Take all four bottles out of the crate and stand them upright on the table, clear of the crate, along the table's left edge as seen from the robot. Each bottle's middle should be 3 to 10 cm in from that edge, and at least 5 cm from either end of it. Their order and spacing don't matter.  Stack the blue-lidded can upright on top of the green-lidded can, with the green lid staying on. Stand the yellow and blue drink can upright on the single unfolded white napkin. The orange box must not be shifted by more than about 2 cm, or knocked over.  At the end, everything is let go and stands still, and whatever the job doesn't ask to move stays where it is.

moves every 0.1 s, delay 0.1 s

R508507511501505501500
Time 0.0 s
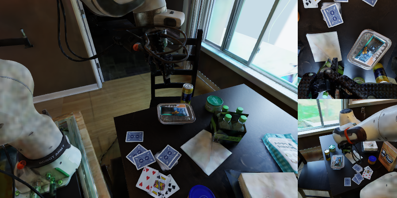C541 R508573360515599498454509588088e398471307

R516513521502510501500
R518514524502510501500
R524518531502512502500
R528520535502514503500
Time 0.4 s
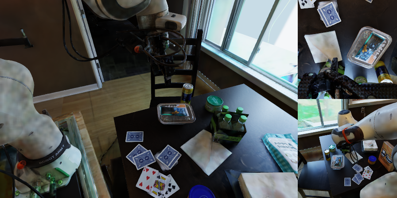C541 R510576363515599498460508591088e402471310

R531521539503516503500
R526516531502513503500
R528517531502513503500
R529517532503515503500
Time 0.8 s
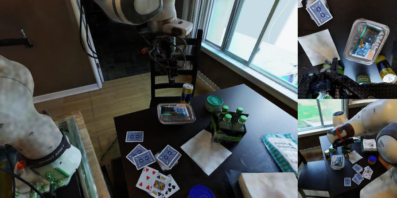C541 R516581372512599497472506596088e414470317

R532519537503517503500
R526515530503513502500
R527517531502513502500
R528519533503515503500
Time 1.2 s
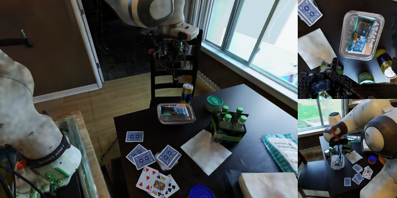C541 R522586380510599498485504599088e425471323

R531520537503517503500
R525516530502513502500
R526518532502513502500
R527519534502514503500
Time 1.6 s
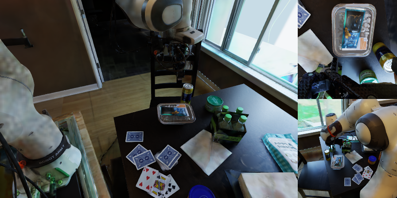C541 R529592388508600498498502600088e435474329

R530520539502516503500
R524516532502513503500
R524517533501513503500
R524518534501515504500
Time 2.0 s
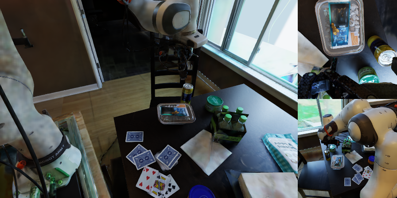C541 R536597396507600499511500599088e444479335

R527519537501516504500
R521515530500513504500
R522518530500513504500
R523520529500514504500
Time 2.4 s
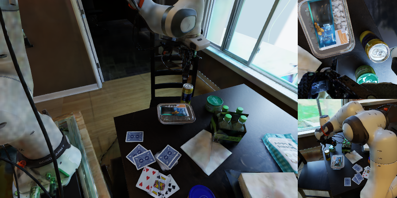C541 R542602405505600500523499597088e452485340

R523520529500514504500
R521519527500513504500
R517519521500510503500
R513518516500507503500
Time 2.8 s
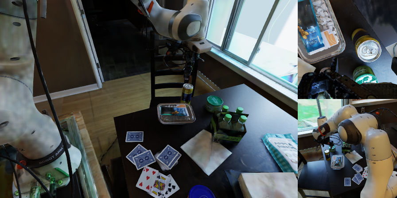C541 R547608412503600500534499594088e459492345

R509516511499505502500
R506513508499504502500
R504511506499504502500
R504509506499504502500
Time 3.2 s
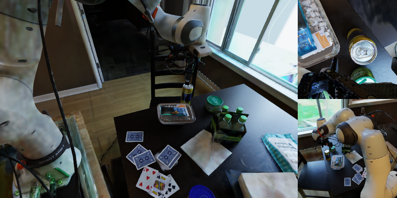C541 R549613415502600500538499593088e462496348

R504508505499503502500
R504508505500503501500
R503507505500503501500
R502505504500503501500
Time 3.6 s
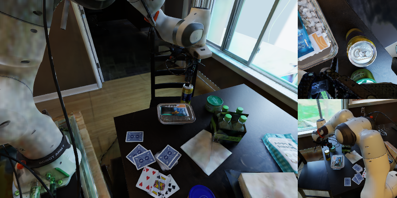C541 R550616416501600500539499592088e464498349

R502502504
R502501504
R502500503
R501500502
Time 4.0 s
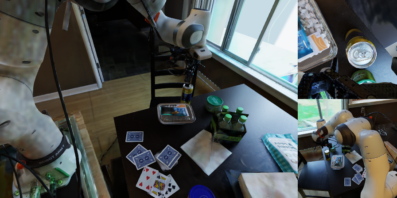C541 R550617416501600500540499591088e464499350

hold
hold
hold
hold
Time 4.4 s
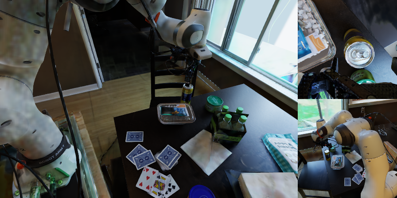C541 R551617417501600501542499591088e464500351

hold
hold
hold
R500510499
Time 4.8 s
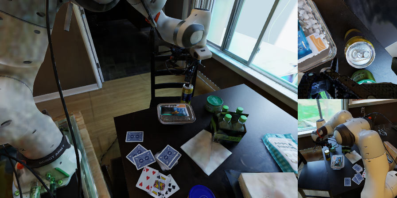C541 R551617417500600500542500591088e465500351

R499519499
R500524498
R501525499
R502522500
R503518501
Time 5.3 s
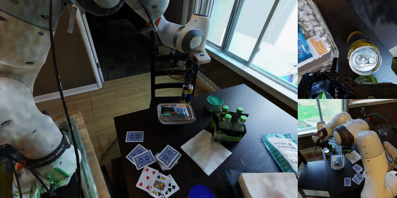C541 R550623416499600499542501591088e466502352

R503514501
R503512501
R503510501
R503510501
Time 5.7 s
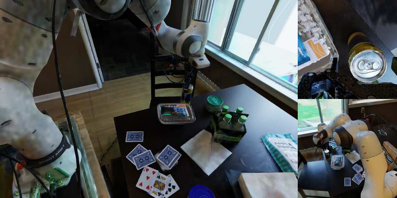C541 R550627415499600499542501591088e467504352

R502510501
R502508502
R502505502
R503503502
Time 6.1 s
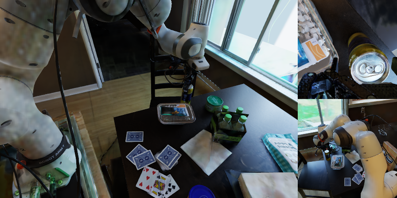C541 R550629415498600499542501591088e468505353

R503501502
R503501501
R502501501
hold
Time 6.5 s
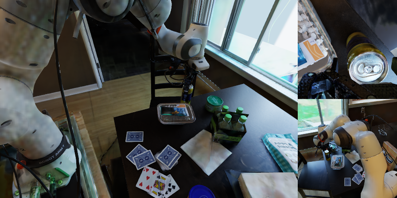C541 R550630416500600500542500591088e468505353

hold
R498501498
R498500498
R499499498
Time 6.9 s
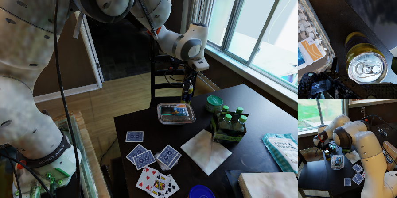C541 R551630416500600501542499591088e468506353

R499498498
R500498499
R499498499
R499498499
R499498499
R499498499
R500498499
R500498499
R500498498
R499498498
R499499499
hold
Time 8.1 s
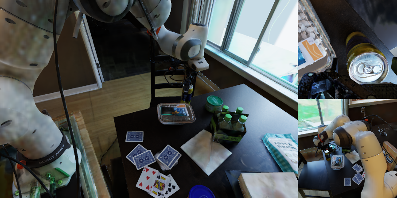C541 R550630416500600500542499591088e468505353

hold
hold
hold
R500500500500500500460
R500500500500500500460
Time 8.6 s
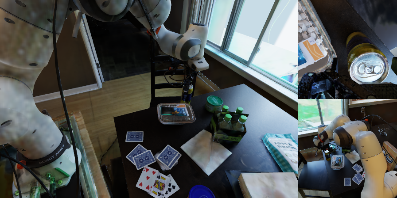C541 R550630416500600500542500591086e468505353

R500500500500500500460
R500500500500500500460
R500499500500500500460
R500499500500500500460
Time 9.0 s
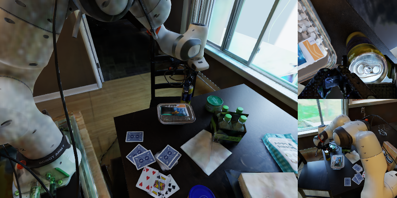C541 R550630416500600500541500591059e468505353

R500499500500500500460
R500499500500500500460
R500485500
R500471500
R500451500
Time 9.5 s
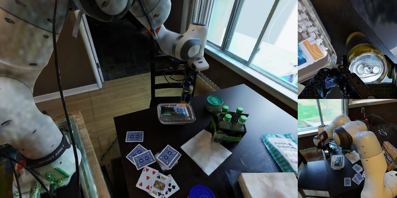C541 R550629416501600500541499591059e467504353

R499434499
R498423499
R498420500
R497426501
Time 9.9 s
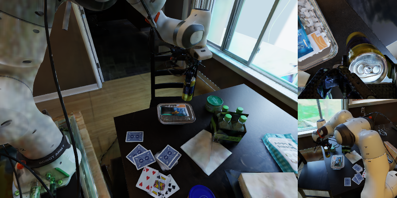C541 R551614415501600500541500591059e463498350

R497434502
R498457504
R499476505
R500490506
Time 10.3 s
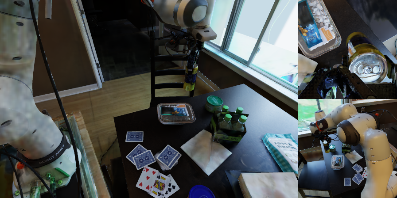C541 R550596414502600499541500591059e458491346

R501497507
R501498507
R502497508
R502498507
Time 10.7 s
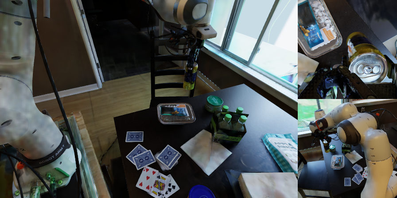C541 R550595414501600499541500591059e457491346

R503499506
R503500504
R502501502
hold
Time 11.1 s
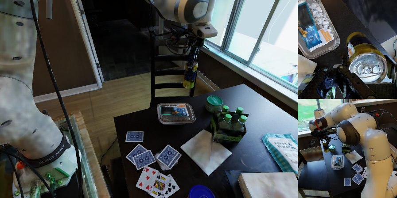C541 R550594416501600500541500591059e458492347

hold
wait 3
R501499484500505500490
R502499469500510500490
R502499464499512500490
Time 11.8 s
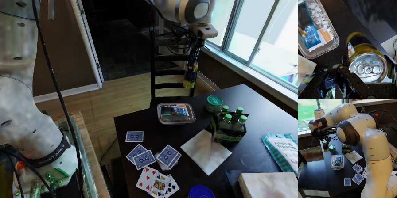C541 R551595415500600500542500591059e459492346

R500499454499515500490
R497497451500517500490
R495496448500518499490
R494495458500515498490
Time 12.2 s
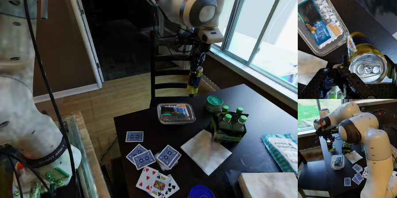C541 R554596404498600499553502585059e459491344

R494495457501515498490
R494496456501516498490
R495497451501518498490
R495497459501515497490
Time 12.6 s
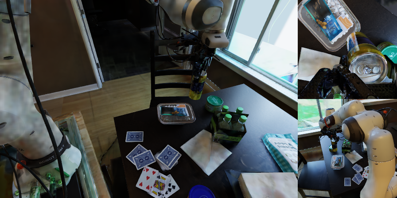C541 R555595392498600499564502577059e457487339

R495497458501516497490
R495496457501517497490
R495496452501518498490
R495496460501515498490
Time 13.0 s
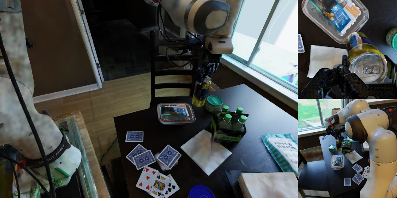C541 R556595380498600499575502567059e455485336

R495496459501515497490
R495497458500517497490
R495497454500518497490
R495497462501515498490
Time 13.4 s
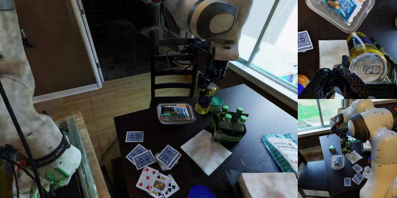C541 R557595367498600499583502556059e453483332

R495497460501515497490
R496497458501517497490
R496497453501518497490
R495497462501515497490
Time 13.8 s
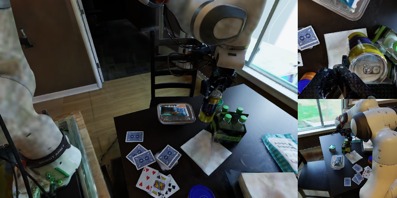C541 R558595355498600499590502544059e452482329

R495499461501516497490
R496501460500518497490
R496503459500519498490
R496517468500514498490
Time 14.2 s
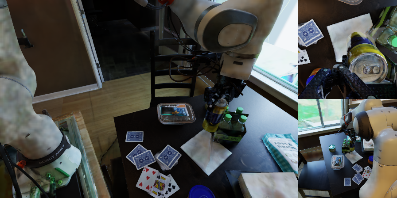C541 R558596343498600499595502530059e452481327

R495530479501509498490
R495542488501506497490
R496536494500504498490
R498539496500503498490
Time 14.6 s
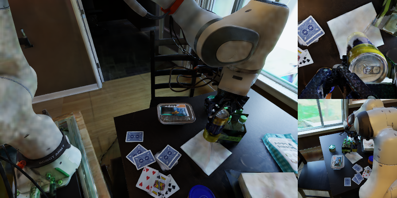C541 R558603337498600500598502522059e454482326

R500540497
R500540498500502497490
R500537498
R499533498
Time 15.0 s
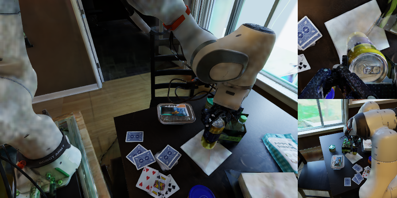C541 R558614336498600499598502520059e458485327

R499527498
R499522498
R499517498
R499514498
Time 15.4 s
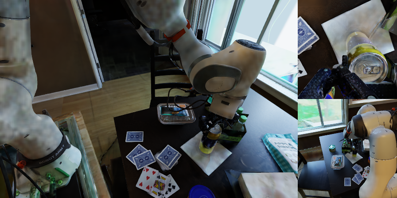C541 R558623336498600499598502520059e462488329

R499512497
R499511497
R499511497
R499511497
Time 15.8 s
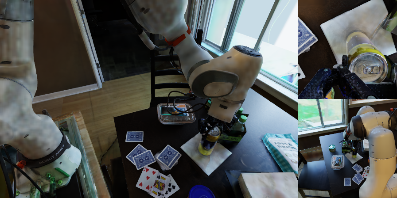C541 R558626336498600499598502520059e464490330

R499508498
R499506498
R499503498
R500501498
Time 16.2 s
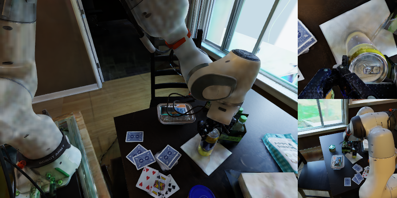C541 R557628336498600499598502520059e465491330

R500500497
R500500497
R498501497
R497501498
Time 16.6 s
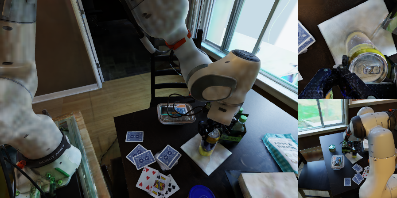C541 R558628336500600499598500520059e465491330

R496500499
R497499500
R497499500
R497499500
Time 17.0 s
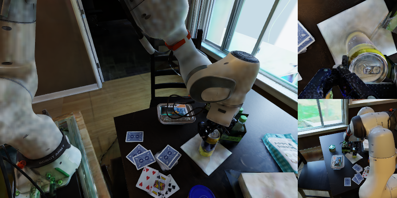C541 R558629336500600500598500520059e465491329

R497499500
R497499500
R497499500
R498499500
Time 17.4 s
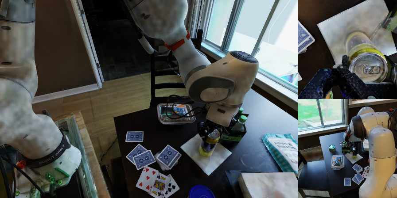C541 R558629336501600500598499520059e465491329

hold
hold
hold
hold
R500499500500500501529
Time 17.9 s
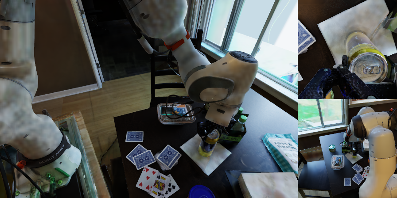C541 R557629336501600500598499520059e465490329

R500499500500500501529
R500499500500500501529
R500500500500500501521
R500485500500500501512
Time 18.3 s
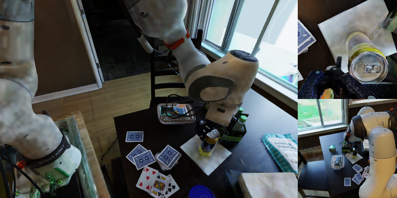C541 R557628336501600500598500520080e464490329

R500470500
R497459493497498499500
R494454485494497497500
R485468471487495494500
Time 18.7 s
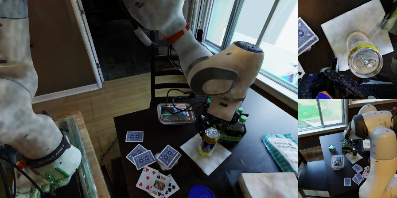C541 R557620336500600500598500521088e461487328

R476485462482494492500
R470500459479493491500
R469508460479493490500
R476508472485494492500
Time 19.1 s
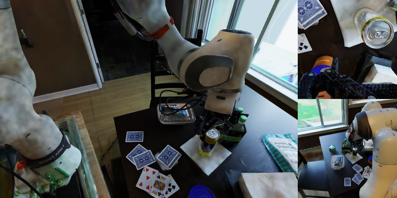C541 R552614324507598483596498528088e453481326

R478507473485494492500
R480505470484494491500
R485503476487495491500
R482504475487494492500
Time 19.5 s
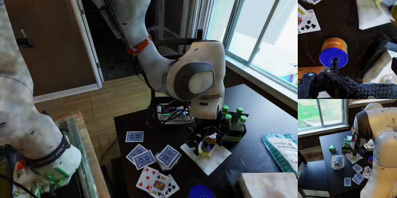C541 R545617313514593466594499535088e449479326

R481504473485493492500
R485502478487494493500
R485507479486494492500
R485510478484493492500
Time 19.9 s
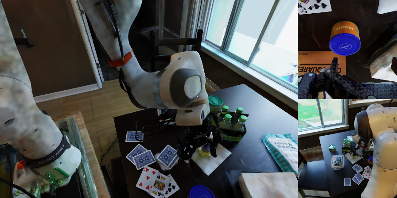C541 R539618304521586453591500541088e447478326

R488522480487494493500
R491531484491496495500
R497535489494497497500
R503529494497498498500
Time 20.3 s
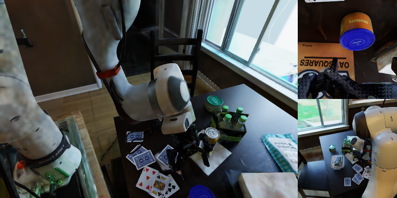C541 R533623297527578444590501545088e448479328

R507527499498498498500
R511523501499498498500
R513522503499497497500
R513521503500497498500
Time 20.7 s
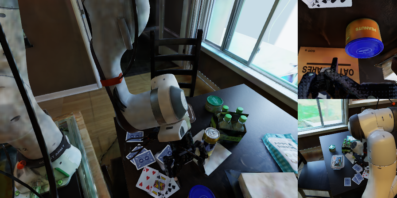C541 R531630295527577442590502544088e453483332

R512519503500497498500
R511518504500497498500
R511517504500497498500
R510516504500498498500
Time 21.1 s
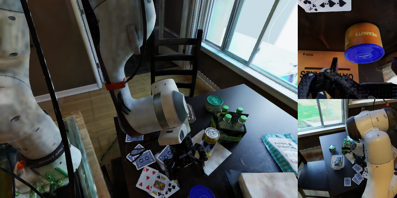C541 R531633295527577442590502544088e457486335

R510516504
R510513505501497498500
R510511505501497498500
R510508505501497499500
